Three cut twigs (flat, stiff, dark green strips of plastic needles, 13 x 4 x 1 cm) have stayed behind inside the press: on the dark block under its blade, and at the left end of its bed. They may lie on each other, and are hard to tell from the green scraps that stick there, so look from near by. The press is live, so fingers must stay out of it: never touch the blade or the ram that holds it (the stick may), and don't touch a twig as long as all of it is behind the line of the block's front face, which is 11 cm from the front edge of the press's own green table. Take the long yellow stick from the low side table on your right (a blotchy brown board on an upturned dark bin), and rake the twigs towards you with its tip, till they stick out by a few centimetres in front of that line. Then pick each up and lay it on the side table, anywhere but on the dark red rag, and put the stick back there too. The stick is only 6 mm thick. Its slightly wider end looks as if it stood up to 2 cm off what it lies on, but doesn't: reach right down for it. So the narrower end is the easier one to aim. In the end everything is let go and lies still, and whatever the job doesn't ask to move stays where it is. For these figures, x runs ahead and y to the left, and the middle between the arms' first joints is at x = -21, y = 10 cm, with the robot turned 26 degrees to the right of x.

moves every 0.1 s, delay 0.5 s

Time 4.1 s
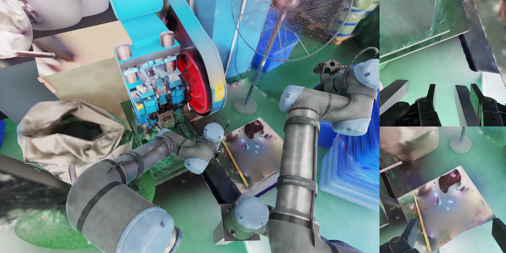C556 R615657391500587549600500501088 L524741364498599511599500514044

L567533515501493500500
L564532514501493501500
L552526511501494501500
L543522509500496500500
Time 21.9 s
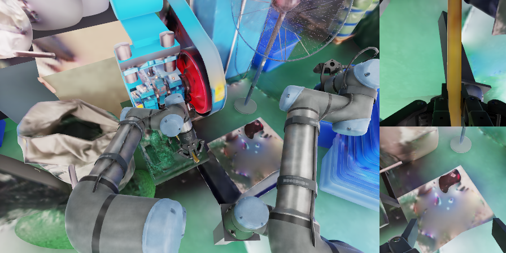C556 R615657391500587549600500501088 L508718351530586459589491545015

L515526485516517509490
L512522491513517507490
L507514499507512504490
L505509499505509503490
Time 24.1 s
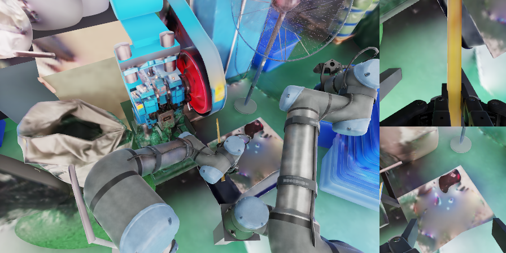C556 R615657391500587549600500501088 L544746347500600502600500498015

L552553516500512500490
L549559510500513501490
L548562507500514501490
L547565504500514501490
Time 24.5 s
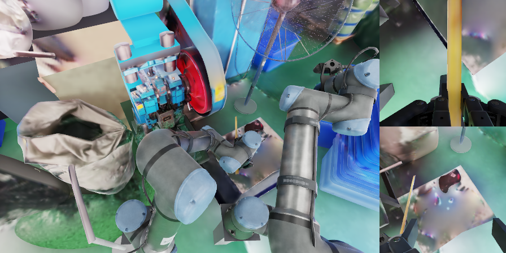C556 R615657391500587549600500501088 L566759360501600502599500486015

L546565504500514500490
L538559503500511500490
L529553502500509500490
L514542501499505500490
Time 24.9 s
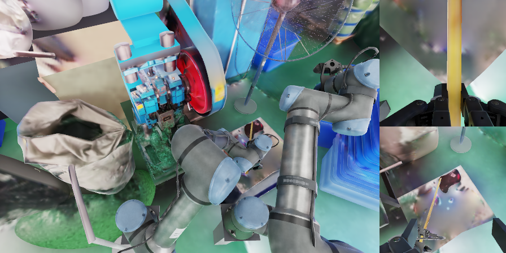C556 R615657391500587549600500501088 L585778366501600502596500471015

L506536500
L499524500
L500516500
L500507500500500500529
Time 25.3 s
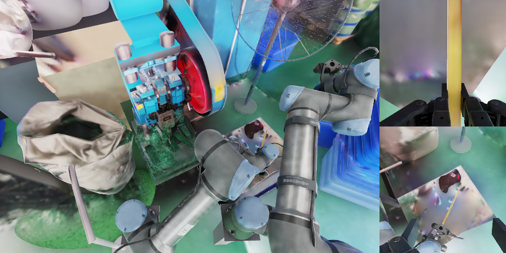C556 R615657391500587549600500501088 L600800368501600502590500456015

L500504500500500500529
L500502500500500500529
L500502499500500500518
L500502499500500500505
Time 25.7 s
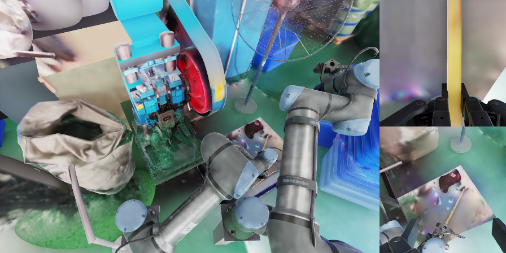C556 R615657391500587549600500501088 L603812368501600501588500453015

hold
hold
hold
hold
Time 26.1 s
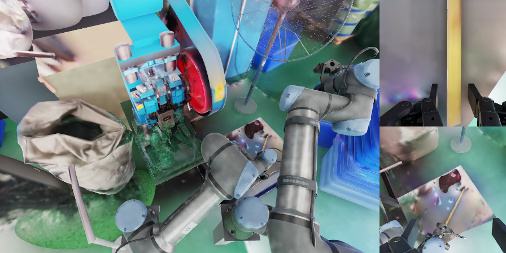C556 R615657391500587549600500501088 L603813368501600501588500453041

L500495500
L500490499
L500475498
L501462498
L486452502502495500500
L470451505503490500500
L450452511504485500507
L442454514505483500507
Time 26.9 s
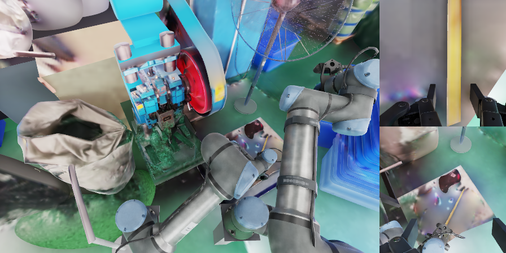C556 R615657391500587549600500501088 L603811368501600501588500453044

L435456516506481500511
L435456516506481499505
L435457515506481499508
L435458515505481499505
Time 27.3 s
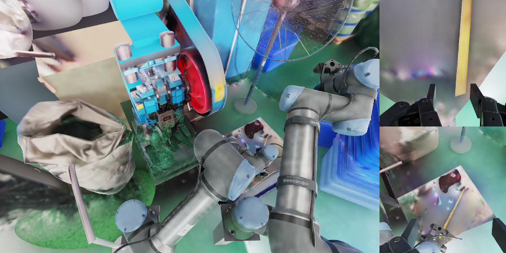C556 R615657391500587549600500501088 L596796368500600503592501460044

L433461513505482500509
L432464512505483500505
L430470509506484500506
L429474508506484500500
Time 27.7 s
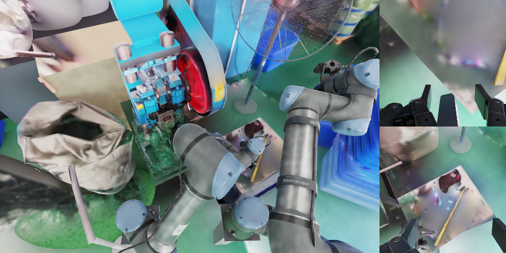C556 R615657391500587549600500501088 L572781373499600509598503482055

L426480506505485500500
L426483505505486500500
L424489502505488500500
L423492500505489501500
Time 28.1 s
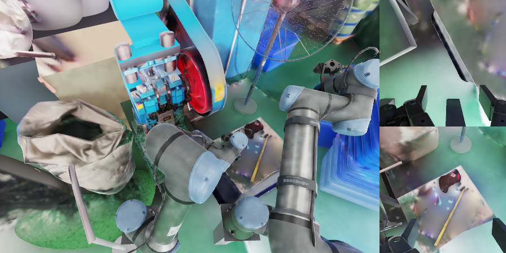C556 R615657391500587549600500501088 L548768376496599515600504505064

L421495499504489501500
L421495499505488501500
L421496499505489501500
L422496498505489501500
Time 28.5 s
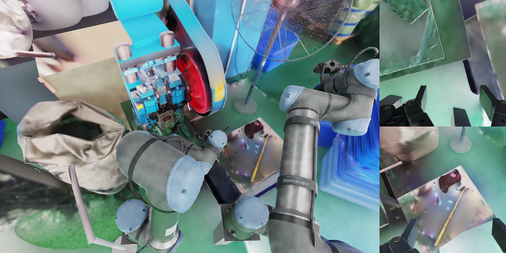C556 R615657391500587549600500501088 L521761378492598520597503524066

L425497499504490501500
L428497498504490500500
L440497499504492500500
L450497499503493500500
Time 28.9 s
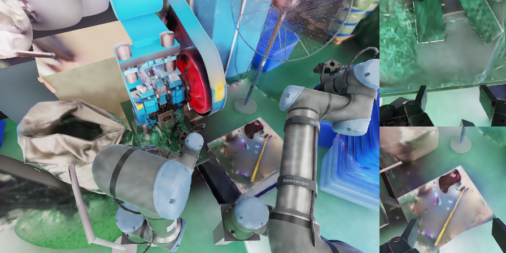C556 R615657391500587549600500501088 L492759377488596524593502538066

L468498500502495501500
L478499500501497501500
L491499500
L496499500
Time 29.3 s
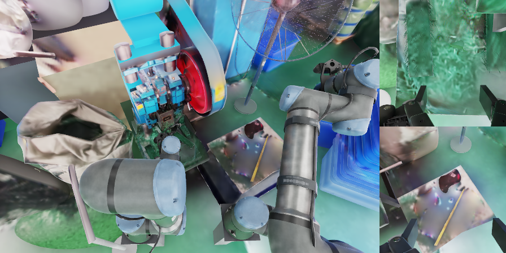C556 R615657391500587549600500501088 L465759375483595527587501550066

hold
hold
hold
hold
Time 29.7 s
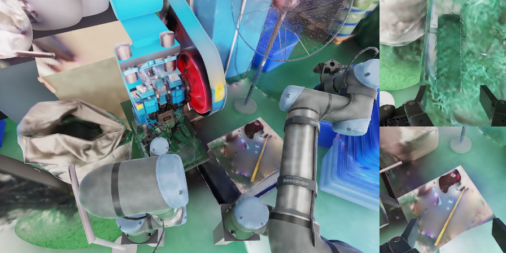C556 R615657391500587549600500501088 L453758375481594528584501555066

L499504501
L499509502
L497522505
L497531507500501500500
L496533507
L497528506
L497519505
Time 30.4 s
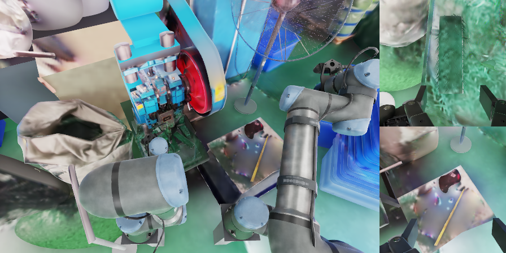C556 R615657391500587549600500501088 L453759375481594528584500555066

L498514504
L498506503
L499503501
L500500501500501500470
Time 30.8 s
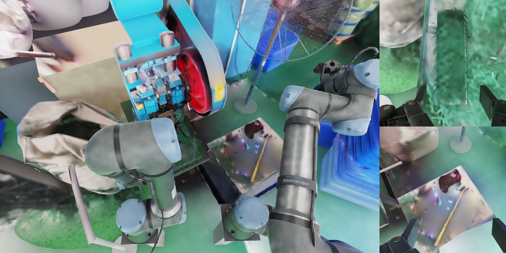C556 R615657391500587549600500501088 L452769378481594529584500554066

L500500500500501500470
L500500500500501500471
L500500500500500500488
hold
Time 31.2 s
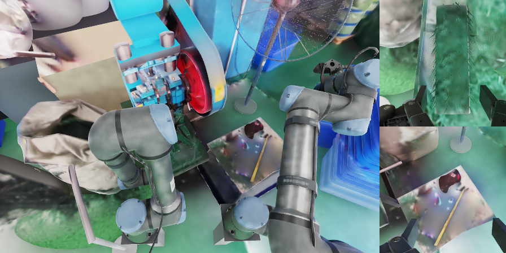C556 R615657391500587549600500501088 L451773379481594528584500554066

hold
hold
hold
hold
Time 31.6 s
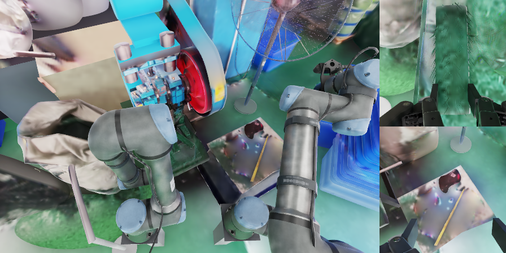C556 R615657391500587549600500501088 L451773379481594529585500553038

hold
L502496499500500500492
L505492498500500500492
L513480494500500500469
L520472491500500500469
L537473481501500500464
L549481471500500500464
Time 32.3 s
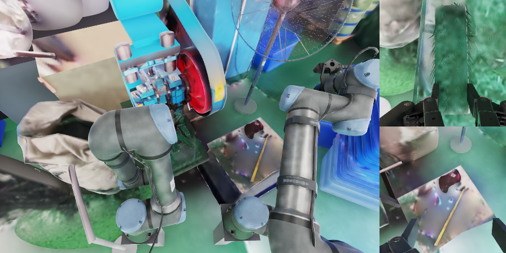C556 R615657391500587549600500501088 L451773379482594529585500553036

L561490465500501500464
L564492467
L569496482
L570497495500501500490
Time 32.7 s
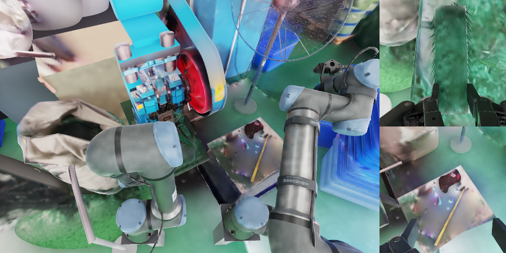C556 R615657391500587549600500501088 L457766376482594528584500554036

L573499511500503500490
L574501518500504500490
L575502524500504500490
L574502524
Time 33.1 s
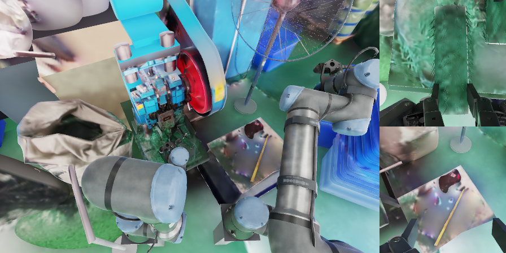C556 R615657391500587549600500501088 L478762365482594529585500553036

L573505524500503500490
L571508525500503500490
L568516527500504500490
L566520529500504500490
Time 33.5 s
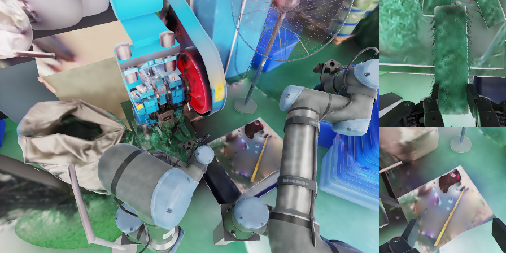C556 R615657391500587549600500501088 L505761370483594530586500550036

L562530530500504500490
L560534531500504500490
L557541532499504501490
L556543534499505501490
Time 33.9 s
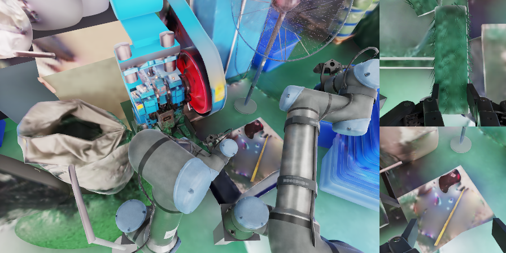C556 R615657391500587549600500501088 L532763380484594530588500547036

L554545534500505501490
L555545534500505500490
L555545533500504500490
L555545533499504500490
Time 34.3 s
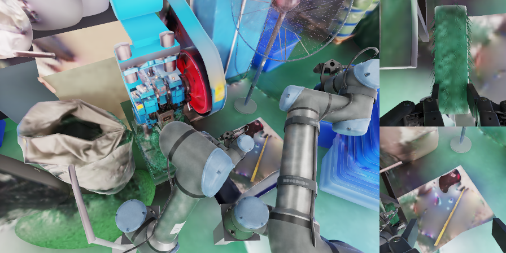C556 R615657391500587549600500501088 L554774391486594531590499543036

L548544529500504500490
L542542526500504500490
L523538514
L510533505
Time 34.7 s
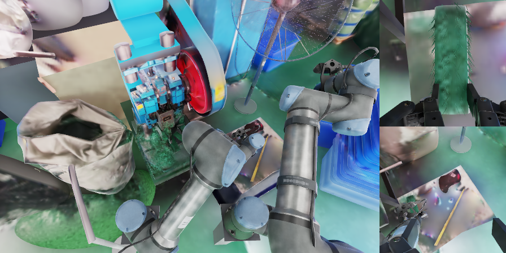C556 R615657391500587549600500501088 L574789405487594532593500538036

L499524498
L501516500
L500507500500500500524
L500503500500500500524
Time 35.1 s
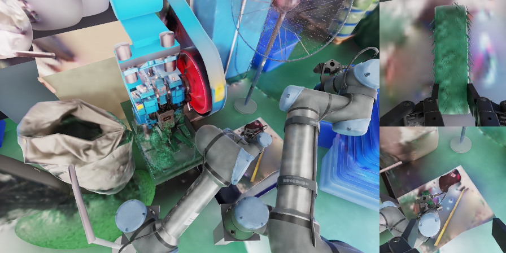C556 R615657391500587549600500501088 L591805416489594532594500533035

L500501499500500500524
L499502499499500501518
hold
hold
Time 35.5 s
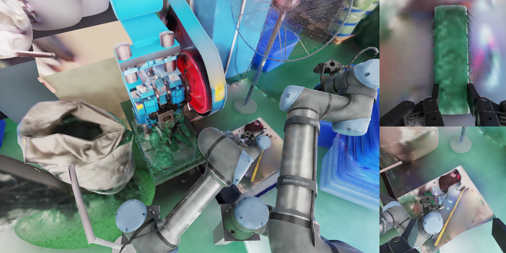C556 R615657391500587549600500501088 L592812416489594532594500533035

hold
hold
L500495499
L500490499
